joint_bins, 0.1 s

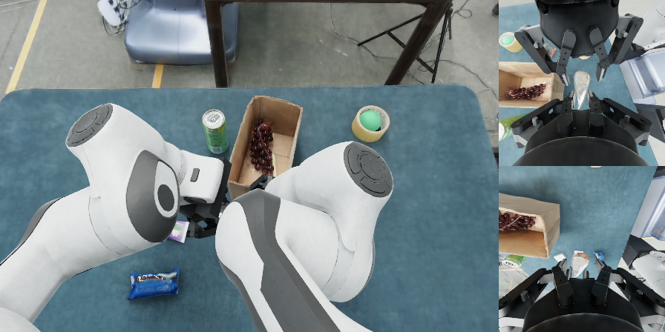R joints 0 -11 26 -145 43 138 39, 410 5 226, 1 42 -91, -100 2 0, 61. L joints 30 -12 -45 -142 -44 126 68, 421 49 223, -8 -43 -90, -99 15 1, 27. Camera 255 -7 871, 39 2 -92, 6 -100 0

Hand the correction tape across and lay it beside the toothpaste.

128 128 128 128 128 128 128 182 128 128 128 128 128 128 128 1
